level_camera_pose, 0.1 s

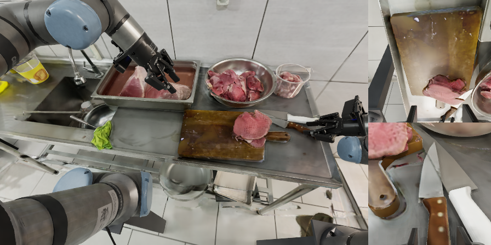R 455 627 392, -60 67 43, 58 0 81, 46. L -68 365 419, 52 85 -10, 20 0 98, 53. Camera 919, -8 81 59, 100 10 0
R614657348440567543558500581046 L483591355552585490520500598053

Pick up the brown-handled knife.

R613660349440567543559500581046
